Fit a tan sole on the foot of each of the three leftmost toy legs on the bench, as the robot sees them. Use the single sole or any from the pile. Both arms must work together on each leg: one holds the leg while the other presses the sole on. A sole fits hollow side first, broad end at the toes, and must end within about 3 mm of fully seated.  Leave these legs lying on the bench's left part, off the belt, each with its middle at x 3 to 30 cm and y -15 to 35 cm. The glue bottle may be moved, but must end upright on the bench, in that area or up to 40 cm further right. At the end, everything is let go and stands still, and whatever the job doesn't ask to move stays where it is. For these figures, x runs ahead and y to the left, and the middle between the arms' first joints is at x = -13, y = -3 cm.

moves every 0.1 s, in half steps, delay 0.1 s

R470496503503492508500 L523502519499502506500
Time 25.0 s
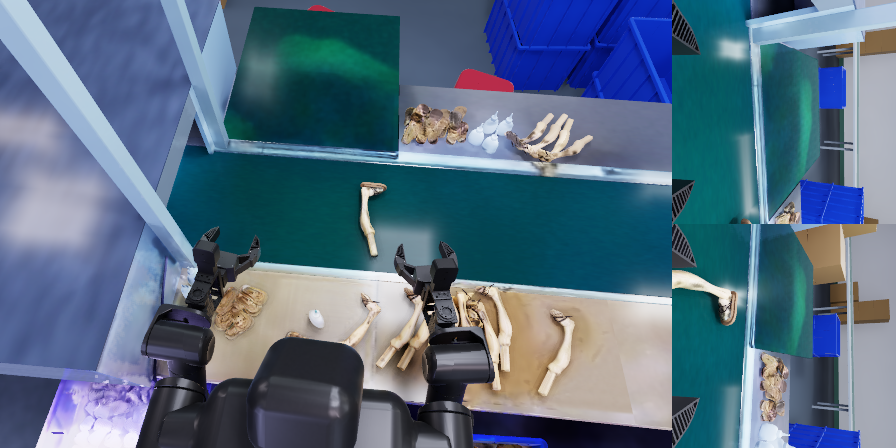C561 R551738375490526596599503510095e556767254 L438741382520529594598501478095e418768265

R440492504506486513500 L547502537498506511500
R424494504507482517500 L560500547498510512500
R450498502504488512500e513498492 L538498532499506508500
R452500504502488510500e523498492 L538498532497504509500
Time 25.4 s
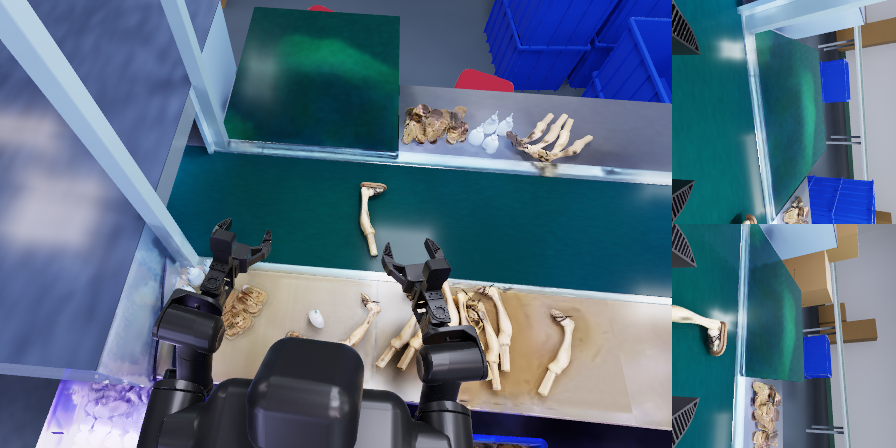C561 R540736376479521596598511519095e554768253 L446741388522531592596507475095e417767273

R446496505504486512500 L547502541498506512500e484482565
R428492506505484517500 L561498549498508514500e484476576
R452498502502490512500 L533500531499504508500
R457502499500488512500e526496496 L539498530499506508500
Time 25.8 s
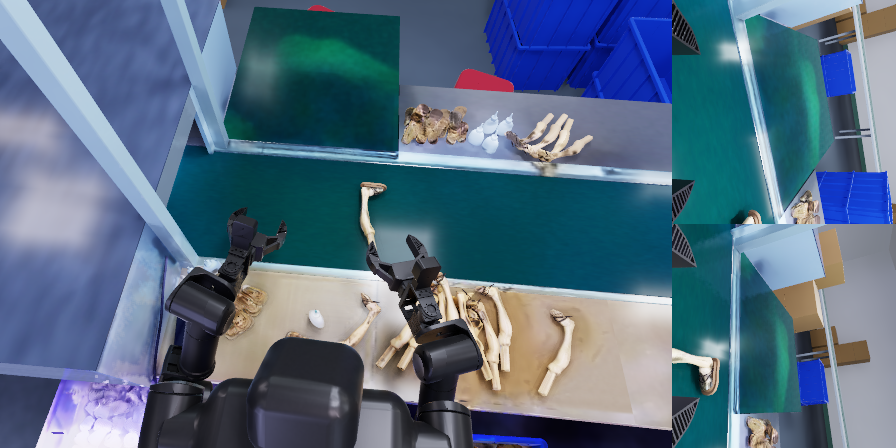C561 R529734377469516594594519528095e555767252 L455742395522535591595514471095e416764284

R451500496499486516500e532496497 L547502539498506512500
R449506496497484517500 L559500549496508513500
R465502498498490511500 L535498531497506509500
R475504494494492511500 L535496531499504508500e495474545
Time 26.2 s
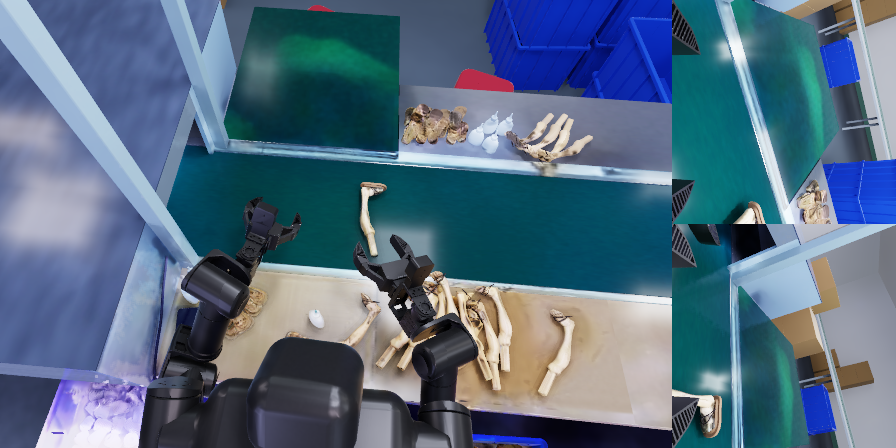C561 R519734376458513590588529537095e558767252 L465742403524538589592521466095e417759296

R472506488490490516500e517498503 L547500539498506512500e497466557
R471506486489488518500e525496504 L557500550498508514500
R489508494493492507500 L535498531499504508500
R487506492491492509500 L539498528498508511500
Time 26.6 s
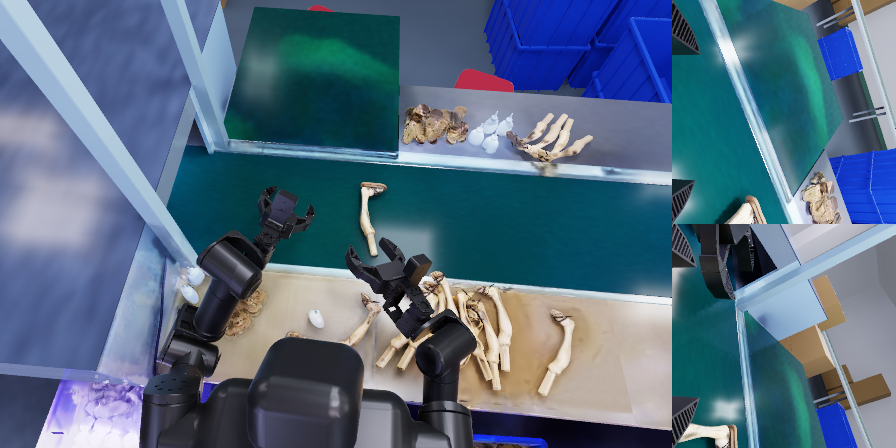C561 R514735373450513586582540541095e559767253 L473743410524541588589526463095e418754305

R477508485488490516500 L550498536497512517500
R475508486487490518500e522496500 L555496542497512519500
R473512482483486519500e535494504 L556494535496516523500e497426571
R468520479479482522500 L562494531492522528500e494410576
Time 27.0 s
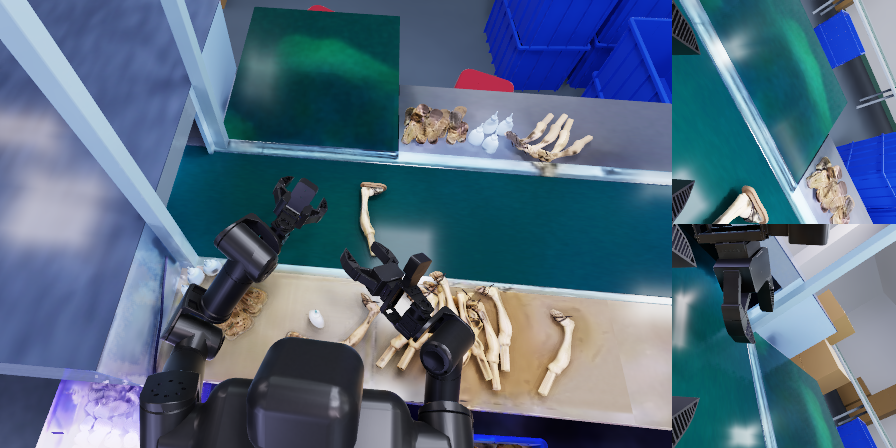C561 R508736370442514580573552544095e559767254 L483743416527547584582534454095e420745315

R477522481476480514500 L552486534495522531500
R491528483475478506500e552486536 L555488528495524529500
R517528493478480491500e593470550 L551490524493524530500
R532540497480482477500 L546488523495524529500
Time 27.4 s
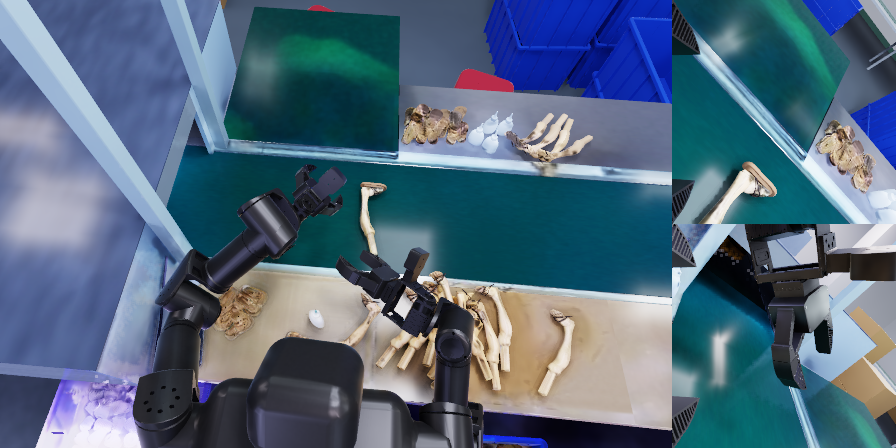C561 R504741365429522567561566544095e566764260 L495743421530558576565546439095e421727328

R536532498481480473500 L532492509495524531500
R536528498481480473500 L515498494495522531500e498406527
R531520503481484473500e589426565 L483504472495520531500e474422514
R523514502479488473500e585418561 L458506456495518529500
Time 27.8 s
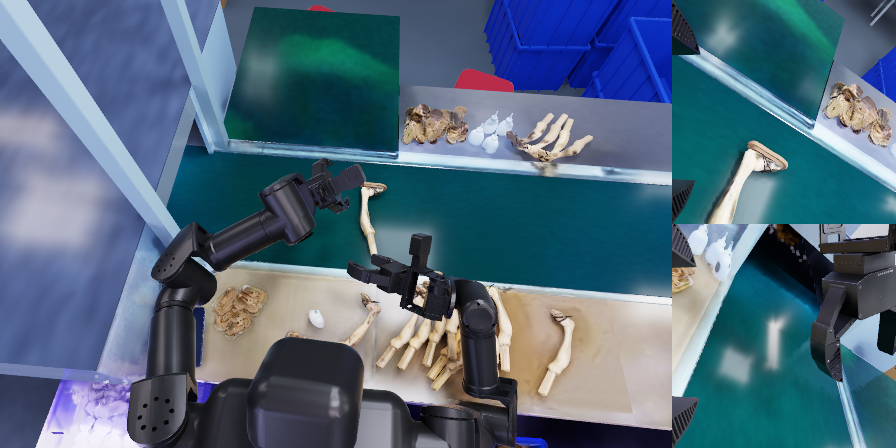C561 R510747364426543552567560544095e583755272 L501743420530568567543553427095e422710334

R514510502487494482500 L470506464495512519500
R507504503488496486460 L474506462497512517462
R504500501481496483460 L463512449495514521462
R507494507483496482460e533432553 L459512450495514521466
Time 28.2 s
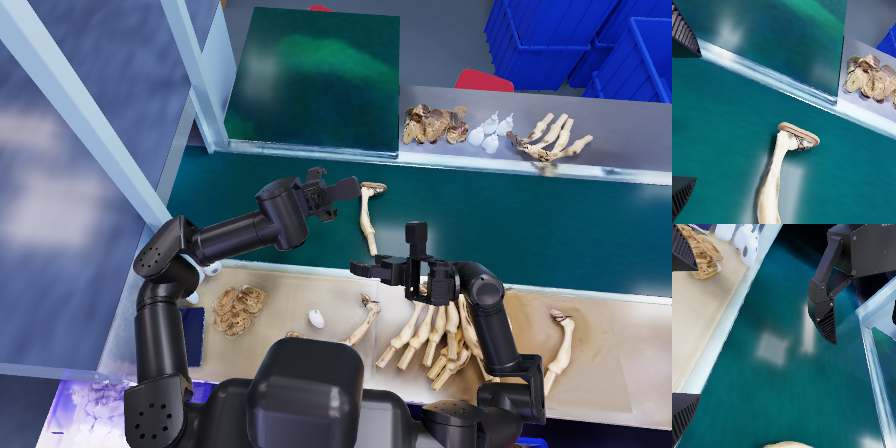C561 R513749364431559542572556541083e594743282 L494745412525575561527555421085e415702334

R507496505483496482464 L463510449495514521479e465450494
R507496503480496479480 L459514444494514523494e466444491
R505494503483496481489 L462506453497514521500
R505494505483498481500 L463510449495516521500
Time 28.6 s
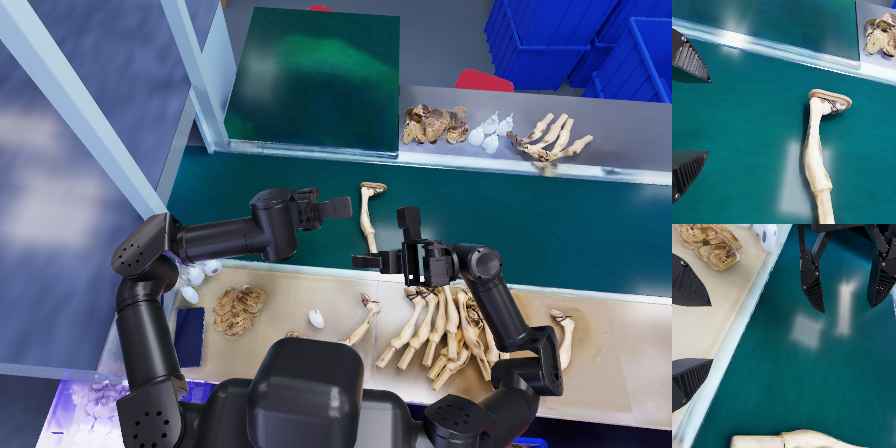C561 R514748364438572531578551536042e598730293 L486748401519581555511554417058e408693333

R505496505478498479500 L462516443494518523500
R505494505483498484500 L470510454497514521500
R505494503483498482500 L476512451497516521500
R506496499478498477500 L476518441496520525500e496444490
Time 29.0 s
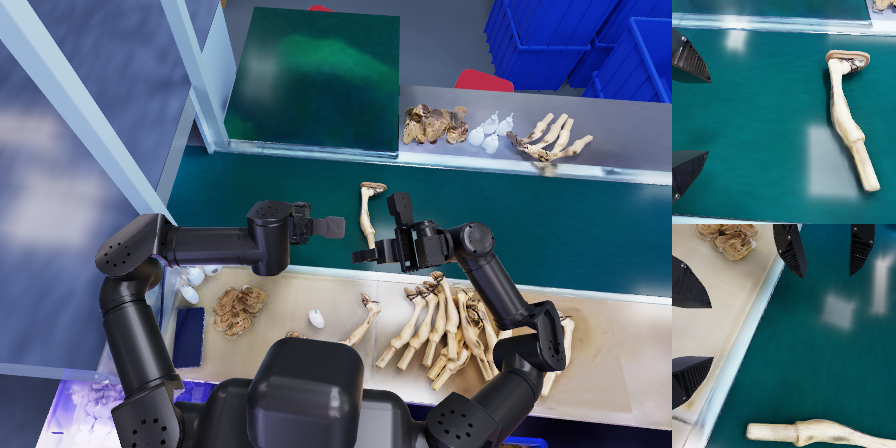C561 R515747364448583520584545531040e596720302 L479751391512586550494551414058e404685331

R502496502483498484500e495434533 L483512456497516519500e501450492
R507508493485510484500e512442510 L483508458499516520500
R519518481482520479500 L481516444496520525500
R507514479488510486500 L489514455497516519500
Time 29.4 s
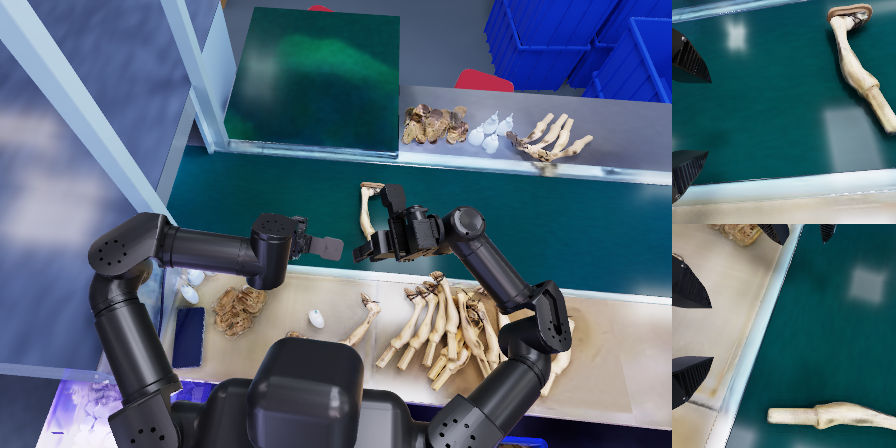C561 R516747363459591510590538521040e596709307 L475754380505588547476546415058e404677329

R506520475492514489500 L485512458499516516500
R509528466492526487500e532472475 L479518445496520523500
R507526466494518491500e529466479 L485514456497516519500e519456493
R509522470496516490500 L479512461497516517500e514454488
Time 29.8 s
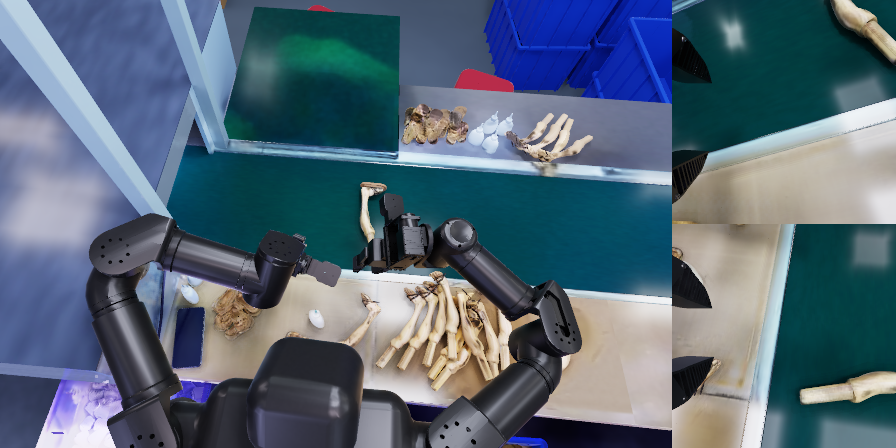C561 R518751358468594508595531506040e599706304 L472758370498590544460539417058e406671328

R509526468492524489500 L466516453495518519500
R507524466492520489500 L468518454495516517500
R507524466494518491500e512488488 L465516457495516517500
R509526466494520491500e512484488 L458518452493518517500
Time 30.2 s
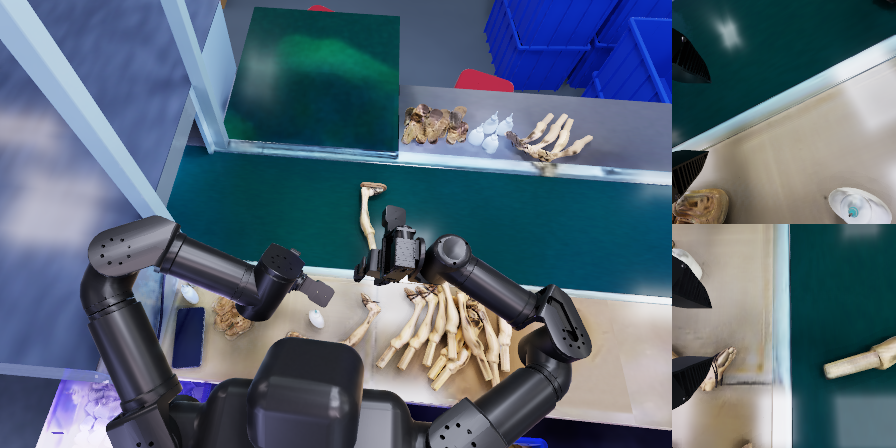C561 R519756352476597508597524490040e603705301 L466761362492591541447531421058e407664326

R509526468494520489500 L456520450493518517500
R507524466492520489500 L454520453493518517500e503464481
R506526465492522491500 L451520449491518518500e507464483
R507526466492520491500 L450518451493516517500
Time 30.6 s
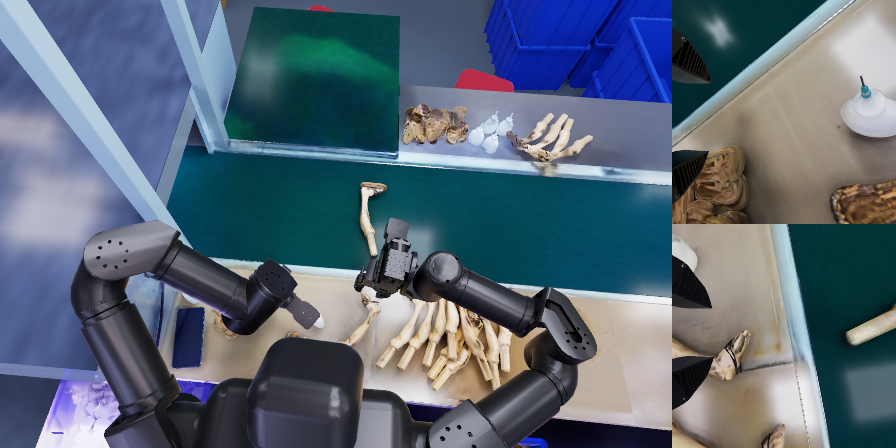C561 R521761345486599507595516472040e604704299 L456766351485592537433518428058e407657323

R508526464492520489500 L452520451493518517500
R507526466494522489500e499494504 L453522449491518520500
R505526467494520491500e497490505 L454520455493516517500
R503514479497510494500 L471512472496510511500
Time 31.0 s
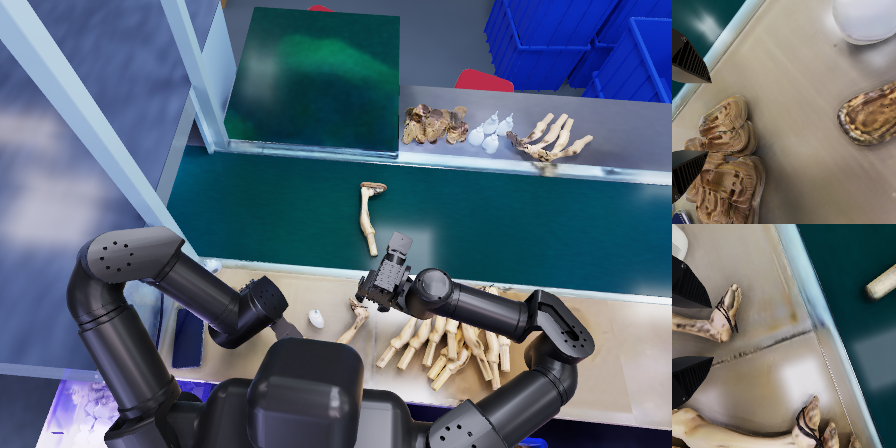C561 R523767339494600504590507456040e604704299 L447770341478591534424506436058e409653321

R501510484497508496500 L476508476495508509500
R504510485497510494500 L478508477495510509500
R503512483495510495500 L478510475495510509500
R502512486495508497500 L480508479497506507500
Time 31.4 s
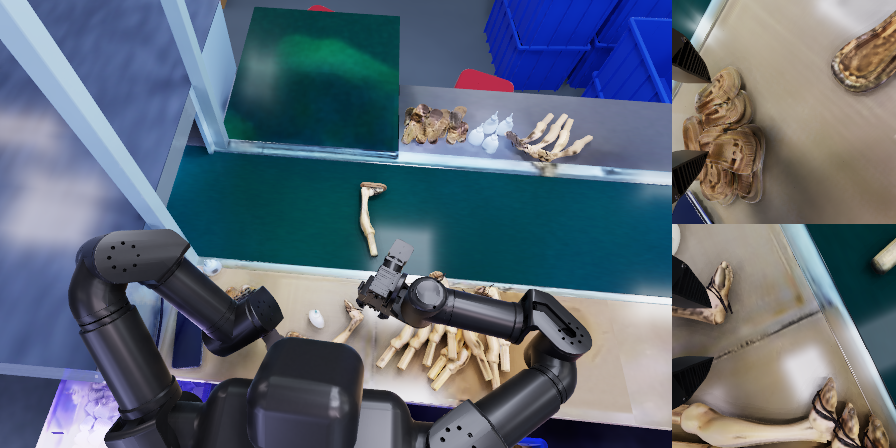C561 R524769336497600502587503450040e603704300 L443772337475591533420500440058e411651320

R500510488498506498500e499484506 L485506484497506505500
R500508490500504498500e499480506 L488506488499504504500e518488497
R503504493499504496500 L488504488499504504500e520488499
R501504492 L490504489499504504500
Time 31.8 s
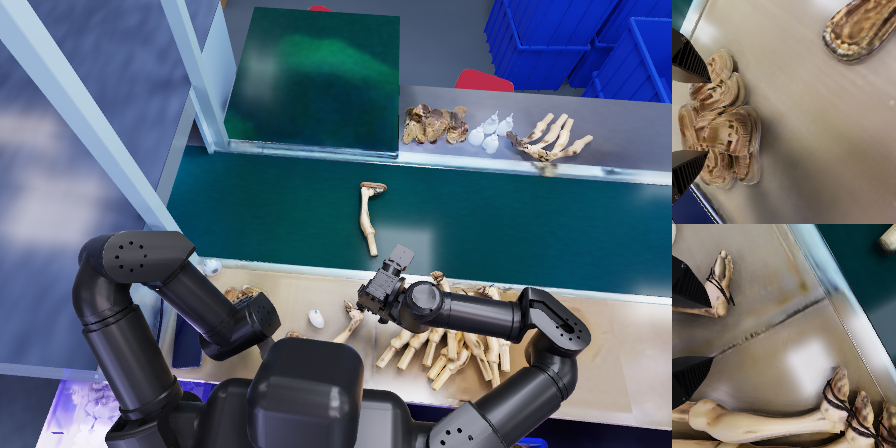C561 R524770334499600501585501447040e603703301 L440773334473591532418496443058e413650320

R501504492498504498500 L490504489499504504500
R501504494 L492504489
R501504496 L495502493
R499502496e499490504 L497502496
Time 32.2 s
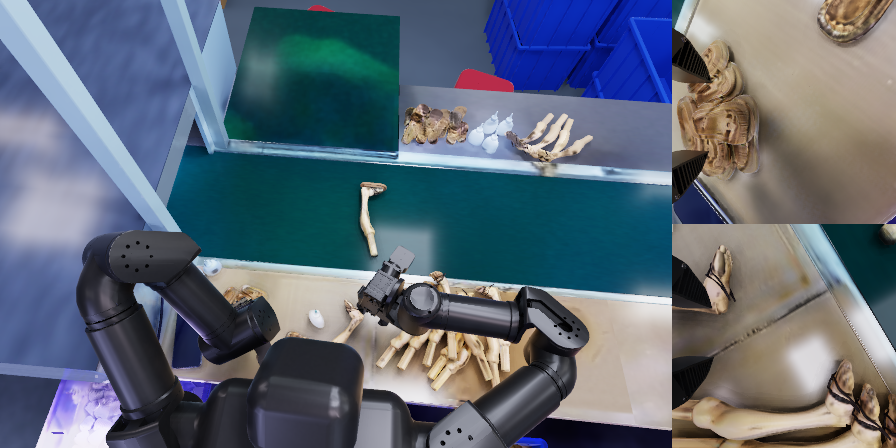C561 R525771334500600500584500445040e603702301 L439773333472590532417495444058e414650321

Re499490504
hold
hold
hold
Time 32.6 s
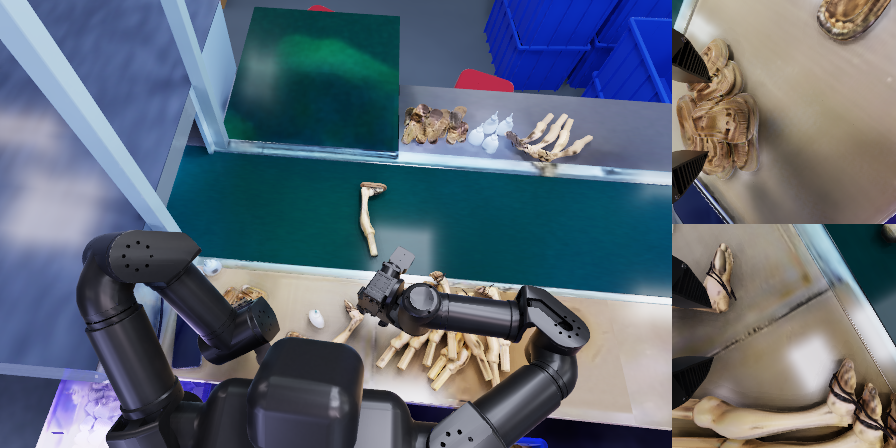C561 R525771333500600500584500445040e602702302 L439773333472590532417494444058e414650321

hold
R479502493500502500500
R459504486
R455504483498500502500
R476504490
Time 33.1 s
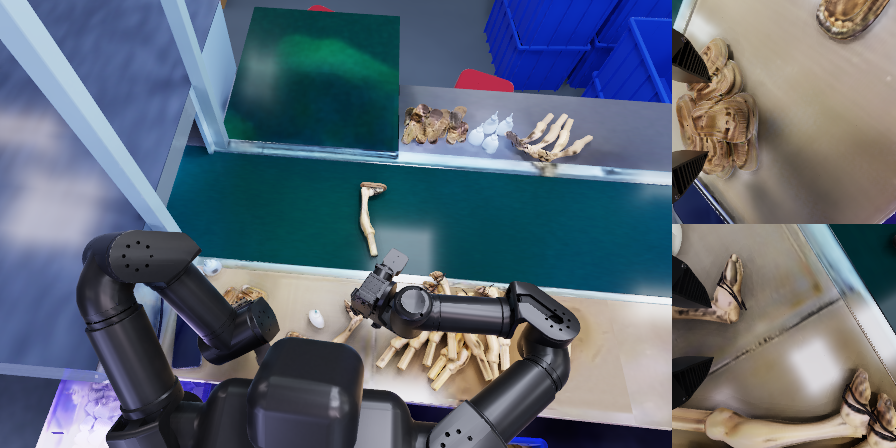C561 R519771332499600500583501444040e599702305 L438773332472590532417494444058e414650321

R480502491500502500500
R478502491
R478502489
R485502494500500498500e481492519
